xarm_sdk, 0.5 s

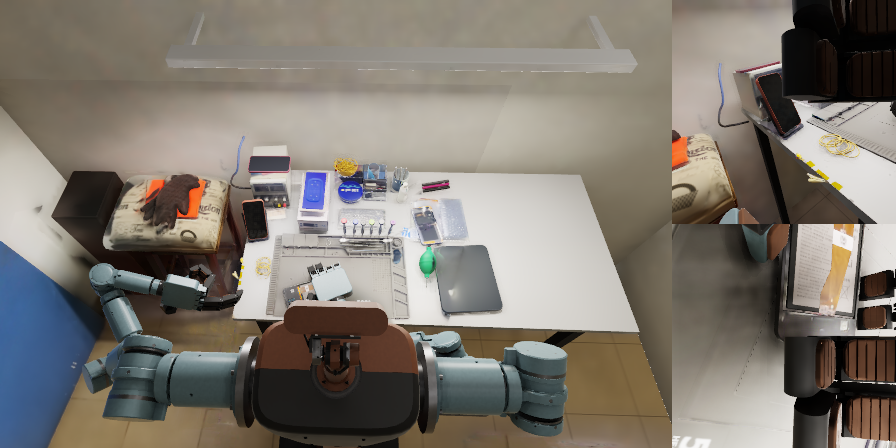R 373 71 15, -3 6 -100, -100 4 3, 73, tips -71 -62 115, -92 -149 119, -68 -159 116, -14 -81 61, 5 -92 53. L 352 411 125, 92 -2 -39, -1 -100 2, 147, tips -81 47 121, -118 210 87, -92 222 82, -12 82 61, 8 92 53. Camera -177 -11 1271, 54 2 -84, 3 -100 -1
right.set_servo_cartesian([372.9, 71.1, 14.9, 178.4, 3.5, -92.6])
right.set_gripper_position(428)
right.move_thumb(-71.0, -62.2, 115.1)
right.move_index(-92.3, -148.7, 118.8)
right.move_middle(-68.0, -159.1, 116.1)
right.move_ring(-14.1, -81.5, 61.5)
right.move_little(5.4, -91.8, 52.7)
left.set_servo_cartesian([351.7, 410.9, 124.7, 177.1, -67.2, 2.1])
left.set_gripper_position(848)
left.move_thumb(-80.8, 47.0, 120.6)
left.move_index(-118.1, 210.4, 86.8)
left.move_middle(-92.3, 222.2, 82.1)
left.move_ring(-12.0, 82.1, 61.0)
left.move_little(8.3, 91.6, 52.9)

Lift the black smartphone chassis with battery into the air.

right.set_servo_cartesian([371.8, 70.3, 27.8, 178.4, 3.5, -92.6])
right.set_gripper_position(367)
right.move_thumb(-68.2, -61.9, 114.5)
right.move_index(-91.8, -147.7, 118.9)
right.move_ring(-14.1, -81.5, 61.6)
right.move_little(5.4, -91.8, 52.8)
left.set_servo_cartesian([349.7, 411.8, 122.8, 177.0, -67.1, 2.3])
left.move_middle(-92.4, 222.3, 82.1)
